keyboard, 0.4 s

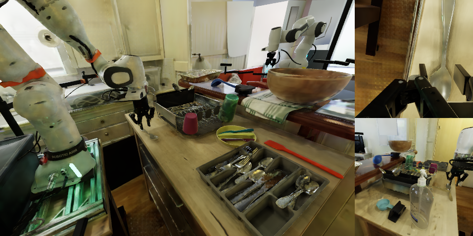R -193 356 660, 1 100 0, 75 -1 66, 36. Camera 425, -3 44 90, 100 6 0

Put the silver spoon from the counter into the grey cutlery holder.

> d2 f34 w9 x1
